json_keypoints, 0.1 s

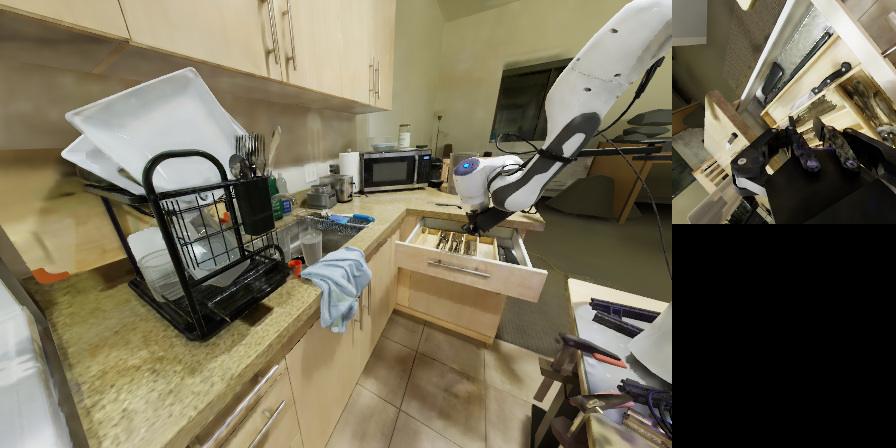R 408 -277 19, -16 -58 -80, 56 61 -56, 32. Camera 327 672 382, 63 -69 -36, -75 -66 -5
{"arm": {"points": [427.7, -207.1, 114.3, 393.5, -293.0, 33.5, 422.8, -261.2, 4.2]}}

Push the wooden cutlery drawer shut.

{"arm": {"points": [430.9, -158.3, 116.2, 399.0, -252.4, 44.2, 425.8, -222.6, 11.8]}}
